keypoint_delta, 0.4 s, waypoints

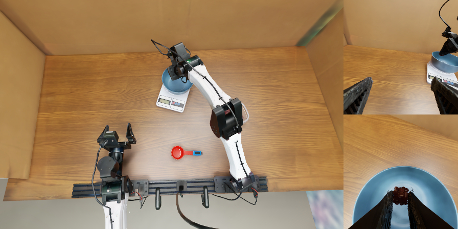R 0 785 513, -25 86 45, 89 2 45, 20. L -239 723 204, -5 9 99, 99 -10 6, 89. Camera 908, -2 94 34, 100 2 0

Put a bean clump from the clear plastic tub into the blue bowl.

R494541504518507497498505487 L500500500
